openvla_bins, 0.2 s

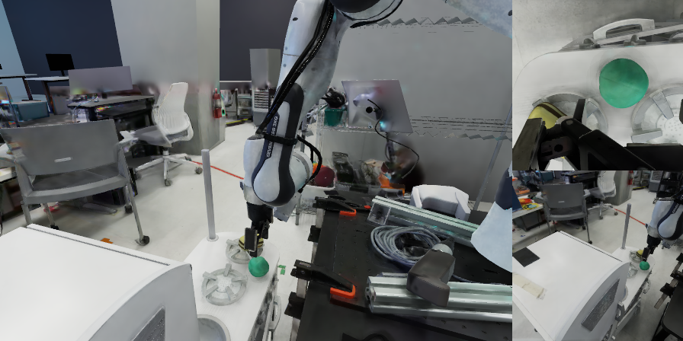R 11 230 801, 0 92 38, -38 35 -85, 87. Camera 627, 0 -92 -38

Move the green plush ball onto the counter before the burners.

128 128 128 128 128 128 254
